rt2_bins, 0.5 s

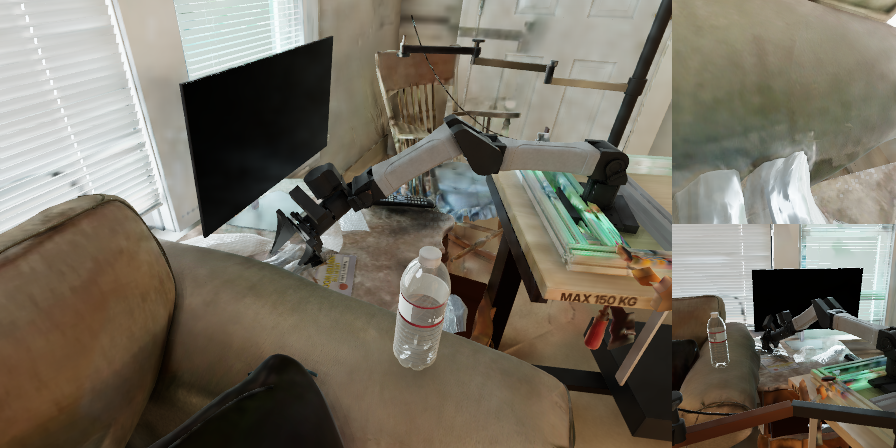R 645 284 66, 54 71 -45, 84 -45 30, 74. Camera 305 924 638, 27 -79 -55, -95 -32 0

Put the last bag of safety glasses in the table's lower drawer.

0 128 129 128 128 127 127 136
